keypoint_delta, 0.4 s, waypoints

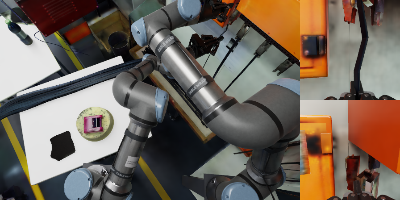R 308 550 624, 92 14 36, 37 0 -93, 0. L 336 751 626, 90 -8 43, 43 0 -90, 6. Camera 1071, -3 93 36, 100 4 0

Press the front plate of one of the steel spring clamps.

R507499497500499501500499501 L500500500497501505503501495
